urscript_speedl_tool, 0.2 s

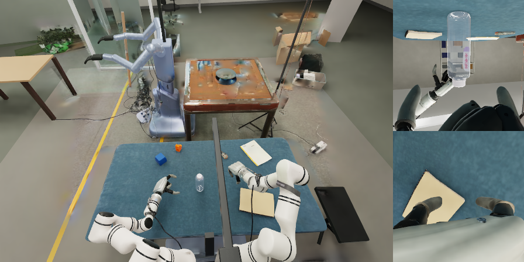R 214 1086 570, 4 97 -22, -38 22 90, 52, tips 4 93 129, -4 138 140, -16 84 83, -30 82 72, -46 85 63. L -153 1100 543, 93 24 26, -27 0 96, 93, tips 25 69 142, 32 150 143, 36 81 84, 45 81 68, 59 83 57. Camera 1236, -2 74 67, 100 3 0

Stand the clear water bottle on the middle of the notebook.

speedl(in_tool([0.121, 0.055, -0.067, -0.19, -0.08, -0.37]), a=5) # right
rq_move(104) # right
set_thumb([0.000, 0.000, 0.000]) # right
set_index([0.000, 0.000, 0.000]) # right
set_middle([0.000, 0.000, 0.000]) # right
set_ring([0.000, 0.000, 0.000]) # right
set_little([0.000, 0.000, 0.000]) # right
speedl(in_tool([0.000, 0.000, 0.000, 0.00, 0.00, 0.00]), a=5) # left
rq_move(0) # left
set_thumb([0.000, 0.000, 0.000]) # left
set_index([0.000, 0.000, 0.000]) # left
set_middle([0.000, 0.000, 0.000]) # left
set_ring([0.000, 0.000, 0.000]) # left
set_little([0.000, 0.000, 0.000]) # left
